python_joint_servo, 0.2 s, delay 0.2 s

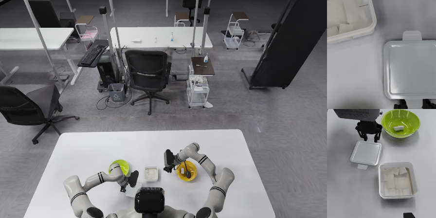R joints 49 89 -113 -76 -96 -79 124, 349 -68 115, -3 47 -88, 100 5 0, 0. L joints -37 -85 135 101 123 82 -140, 258 210 13, 0 0 -100, -98 18 0, 32. Camera -74 -48 1248, 65 -1 -76, 0 -100 1
right.servo_j([0.852, 1.557, -1.967, -1.327, -1.679, -1.379, 2.171])
right.gripper.move(0.000)
left.servo_j([-0.638, -1.484, 2.348, 1.756, 2.154, 1.437, -2.437])
left.gripper.move(0.032)

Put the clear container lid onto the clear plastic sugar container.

right.servo_j([0.852, 1.560, -1.965, -1.327, -1.681, -1.379, 2.172])
left.servo_j([-0.648, -1.465, 2.331, 1.785, 2.130, 1.462, -2.450])
left.gripper.move(0.022)
